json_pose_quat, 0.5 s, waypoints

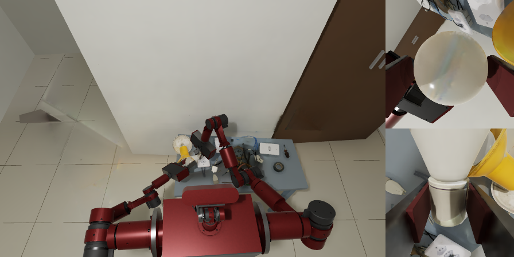R 478 1 152, -8 19 -98, 80 60 5, 32. L 434 59 163, 60 -77 -21, 54 58 -60, 70. Camera -166 41 1382, 56 -1 -83, -5 -100 -3
{"right": {"position": [0.478, 0.001, 0.152], "rotation": [0.080, -0.440, -0.892, -0.070], "gripper": 0.032}, "left": {"position": [0.434, 0.059, 0.163], "rotation": [0.445, 0.094, 0.771, -0.446], "gripper": 0.070}}

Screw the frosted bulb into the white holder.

{"right": {"position": [0.496, -0.007, 0.153], "rotation": [0.081, -0.610, -0.785, -0.072], "gripper": 0.000}, "left": {"position": [0.391, 0.111, 0.175], "rotation": [0.439, 0.087, 0.772, -0.451], "gripper": 0.092}}
